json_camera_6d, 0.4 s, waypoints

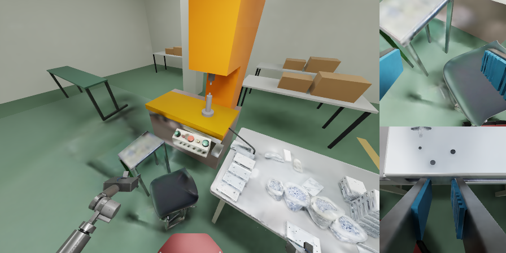R 524 591 591, 30 36 88, 83 35 -43, 19. L -367 318 775, 1 6 100, 100 2 -1, 74. Base. Head 0 39. Camera 857, 0 -77 -63
{"right": {"position": [0.524, 0.591, 0.591], "rotation": [0.462, -0.865, 0.194, 0.834, 0.350, -0.427], "gripper": 0.019}, "left": {"position": [-0.367, 0.318, 0.775], "rotation": [0.025, -0.998, 0.061, 1.000, 0.024, -0.011], "gripper": 0.074}, "base": [0.000, 0.000, 0.000], "head": [0.000, 0.685]}

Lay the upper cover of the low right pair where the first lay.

{"right": {"position": [0.523, 0.595, 0.595], "rotation": [0.464, -0.864, 0.195, 0.832, 0.350, -0.431], "gripper": 0.000}, "left": {"position": [-0.367, 0.318, 0.776], "rotation": [0.025, -0.998, 0.060, 1.000, 0.025, -0.011], "gripper": 0.074}, "base": [0.000, 0.000, 0.000], "head": [0.000, 0.685]}
